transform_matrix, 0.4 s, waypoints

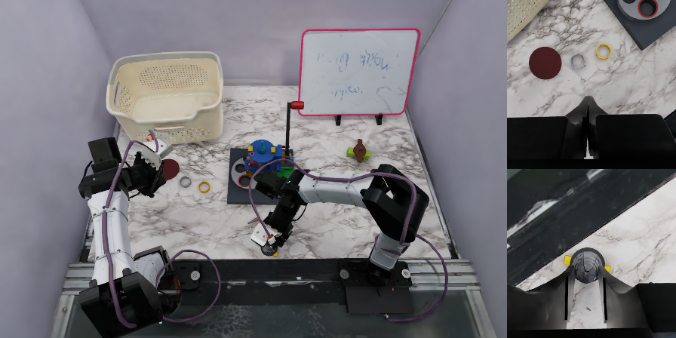R 86 -4 43, -58 40 -71, 56 83 1, 30. L 233 297 176, 58 -46 -67, -62 -79 0, 0. Camera -168 55 940, 49 -1 -87, -1 -100 1
right matrix: -0.593 0.558 -0.581 0.086 0.393 0.830 0.396 -0.004 0.703 0.007 -0.711 0.043; gripper: 0.030
left matrix: 0.530 -0.617 0.582 0.233 -0.412 -0.787 -0.458 0.297 0.741 0.003 -0.671 0.176; gripper: 0.000

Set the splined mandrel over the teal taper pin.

right matrix: -0.593 0.557 -0.581 0.087 0.393 0.831 0.394 -0.005 0.702 0.005 -0.712 0.065; gripper: 0.000
left matrix: 0.536 -0.616 0.578 0.233 -0.407 -0.788 -0.462 0.296 0.740 0.012 -0.673 0.176
